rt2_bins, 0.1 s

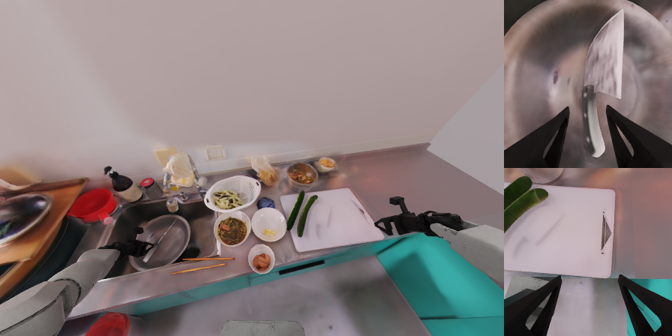R 484 -529 351, 49 12 -86, 23 -97 0, 89. L 477 661 69, 48 -27 -83, -25 -96 16, 57. Base. Camera 153 61 998, 72 1 -69, 1 -100 0

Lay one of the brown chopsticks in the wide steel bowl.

0 128 128 128 128 128 128 3 126 114 133 124 128 119 91 128 128 128
